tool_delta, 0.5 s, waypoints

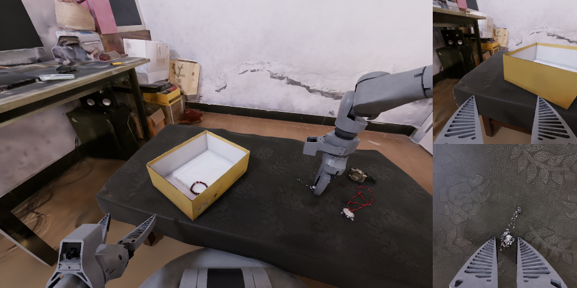R 389 523 447, 1 100 0, 42 0 91, 40. L -241 464 281, -1 41 91, 100 2 0, 119. Base. Camera 538, 0 58 81, 100 0 0

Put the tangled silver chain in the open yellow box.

R502499500500500501492 L500500500500500500499 B500500499
